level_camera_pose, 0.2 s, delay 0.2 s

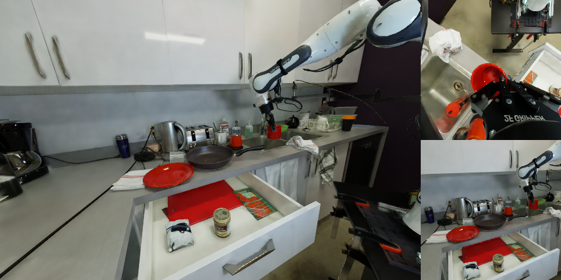R 381 165 795, 32 93 -16, -52 2 -86, 8. Camera 351, -2 25 97, 100 7 0
R595541449532593484448502414008

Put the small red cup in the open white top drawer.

R585541431530594484443504418000
